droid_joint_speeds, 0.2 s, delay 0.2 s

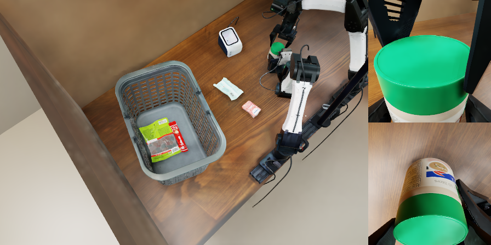R joints 9 120 96 -69 -15 80, 376 -149 85, -10 25 -96, -95 -31 2, 65. L joints -52 140 53 79 -15 -2, 365 -139 38, 80 -59 -13, -59 -81 -1, 65. Camera -71 844 1190, 35 -30 -89, -65 -76 0

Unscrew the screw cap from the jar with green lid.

[0.07, 0.32, 0.52, -0.46, 0.16, -1.23, 0.46, 0.02, -0.01, -0.01, -0.01, 0.03, 0.00, 0.76]
